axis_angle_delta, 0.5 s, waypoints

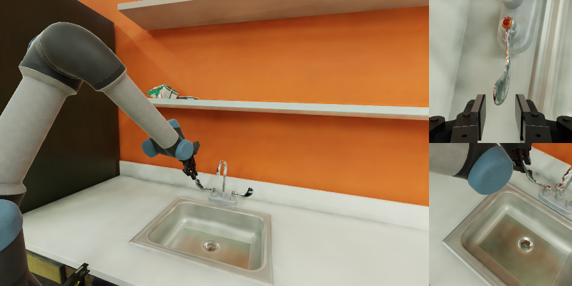R 662 -115 139, 35 -29 -89, -93 -20 -30, 26. Camera -128 -468 456, 94 30 -17, 31 -95 5

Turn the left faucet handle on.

position: 1.0 -0.8 -2.6
